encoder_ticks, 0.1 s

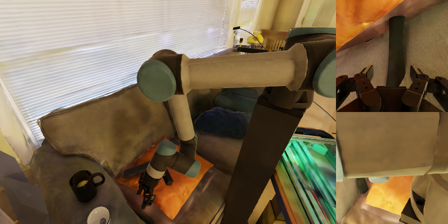R joints -148 8 96 -216 -71 151, 311 450 159, 12 47 -88, -91 41 9, 66. Camera -75 672 907, 59 -60 -55, -72 -70 0
365,2143,3142,-414,1243,3770,66

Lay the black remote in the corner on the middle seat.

355,2209,3112,-475,1272,3772,66
